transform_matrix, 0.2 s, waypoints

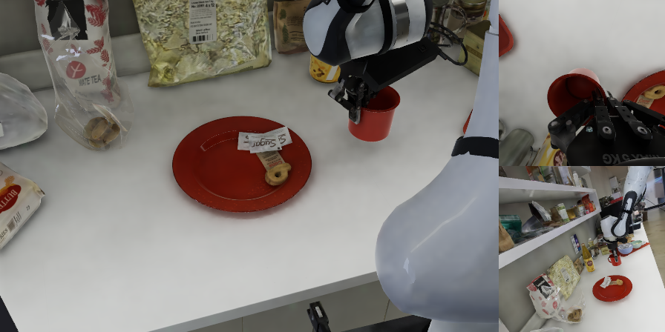R 563 -111 102, 3 -9 -100, -34 94 -10, 7. Camera -273 323 861, 69 -19 -69, -27 -96 0
matrix: -0.941 -0.338 0.029 0.563 -0.339 0.936 -0.093 -0.111 0.004 -0.097 -0.995 0.102; gripper: 0.007

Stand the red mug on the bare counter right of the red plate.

matrix: -0.934 -0.354 0.042 0.564 -0.357 0.928 -0.111 -0.123 0.001 -0.119 -0.993 0.078; gripper: 0.000
